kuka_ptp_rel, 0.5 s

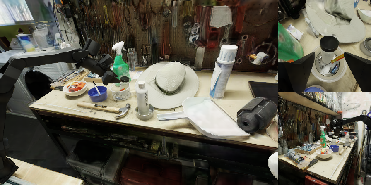R joints -26 121 112 -37 20 20, 481 -304 119, 43 -59 -68, -81 -59 0, 65. Camera -101 -617 452, 79 26 -56, 27 -96 -8

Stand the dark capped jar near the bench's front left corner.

PTP_REL {A1 -0.98, A2 2.85, A3 0.28, A4 3.31, A5 -0.77, A6 -0.71}
GRIP(65.7)
